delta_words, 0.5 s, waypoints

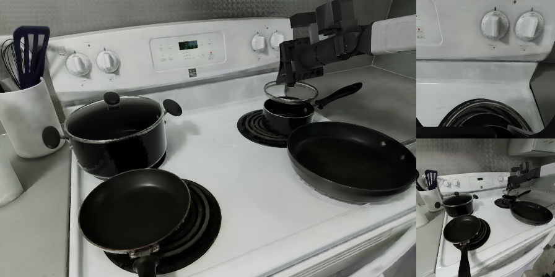R 219 265 713, -37 44 82, 91 0 41, 60. Camera 416, -1 54 84, 100 2 0

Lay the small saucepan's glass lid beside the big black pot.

R left 109 down 3 near 51 ccw 4 close 41
